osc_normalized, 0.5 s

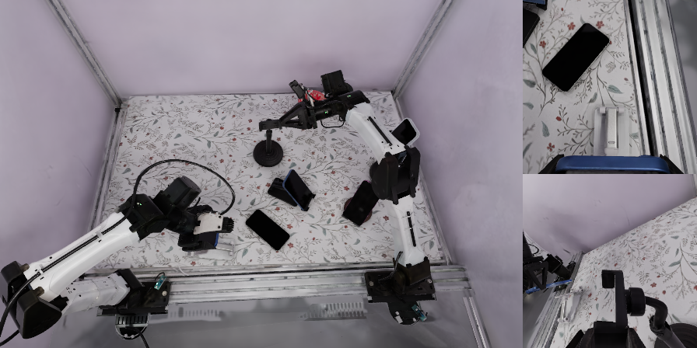R 461 -68 223, -17 96 -20, 85 4 -52, 24. L 129 150 164, -6 -55 -83, -99 12 -1, 71. Camera -107 32 971, 46 -3 -89, -4 -100 1

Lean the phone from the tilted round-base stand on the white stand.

[0.003, -0.006, 0.006, 0.003, -0.007, -0.007, 1.00, 0.000, 0.000, 0.000, 0.000, 0.000, 0.000, 0.38]
